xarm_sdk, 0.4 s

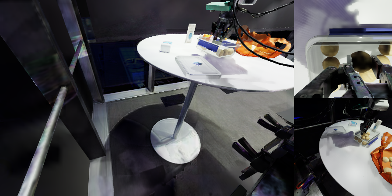R 680 -207 62, 0 -1 -100, 98 -21 0, 37. Camera 300 522 226, 63 -44 -64, -54 -84 4
arm.set_servo_cartesian([679.7, -207.4, 62.4, -180.0, 0.6, 78.0])
arm.set_gripper_position(356)

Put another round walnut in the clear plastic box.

arm.set_servo_cartesian([672.9, -206.0, 54.9, -179.7, -0.1, 78.5])
arm.set_gripper_position(549)
